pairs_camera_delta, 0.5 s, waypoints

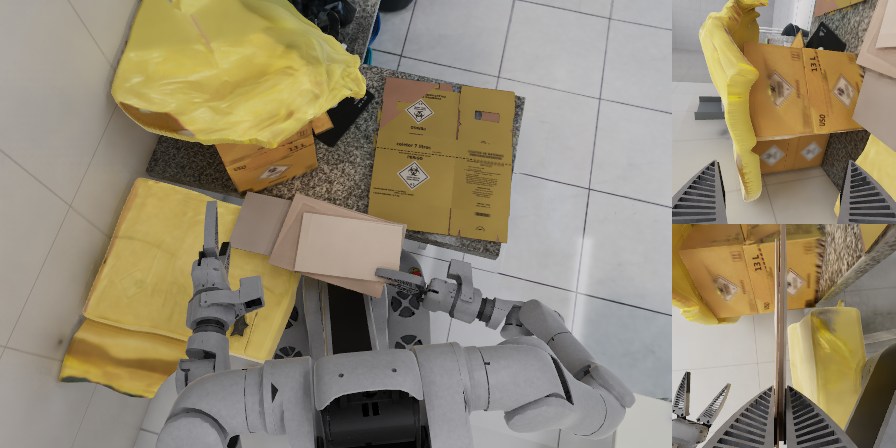R 108 121 1339, -94 -31 14, 0 44 90, 8. L -241 5 1155, -7 -75 65, 6 65 76, 119. Camera 1442, -2 -34 -94

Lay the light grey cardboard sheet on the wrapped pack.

R: position x=-213 y=-9 z=-11 rotation rx=+3.1 ry=-7.9 rz=-11.8 grip=-8
